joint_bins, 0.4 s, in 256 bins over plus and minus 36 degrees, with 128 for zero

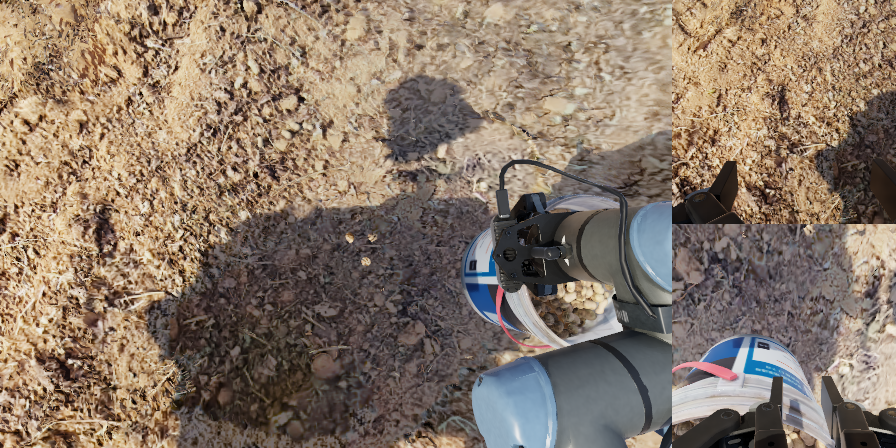R joints -78 -87 -106 -72 85 -85, 506 -335 291, 10 -8 -99, 99 11 9, 27. L joints -46 -54 -110 -86 71 39, 372 338 461, 46 -1 -89, 1 -100 2, 88. Camera 456 7 868, 13 -14 -98, -2 -99 14

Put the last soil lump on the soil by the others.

98 136 145 113 126 78 78 128 128 128 128 128 128 255
